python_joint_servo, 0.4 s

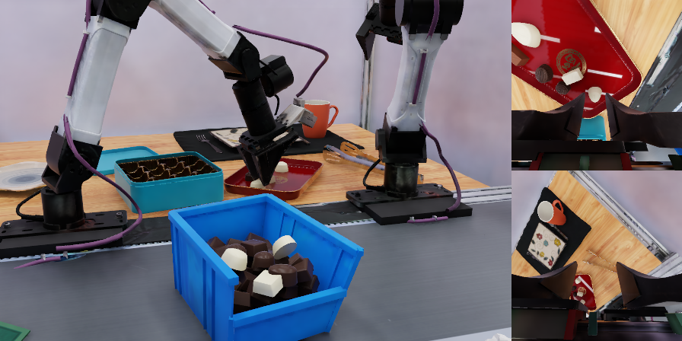R joints -17 65 73 -57 10 31, 266 -401 258, 56 -37 -74, -71 -67 -21, 84. L joints -68 111 74 -32 3 10, 144 -72 34, 7 -36 -93, -98 -19 0, 43. Camera -860 203 354, 93 -24 -29, -25 -97 0
right.servo_j([-0.292, 1.137, 1.282, -0.995, 0.178, 0.532])
right.gripper.move(0.084)
left.servo_j([-1.191, 1.941, 1.293, -0.554, 0.060, 0.178])
left.gripper.move(0.043)

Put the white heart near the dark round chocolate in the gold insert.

left.servo_j([-1.191, 1.943, 1.277, -0.553, 0.056, 0.176])
left.gripper.move(0.044)
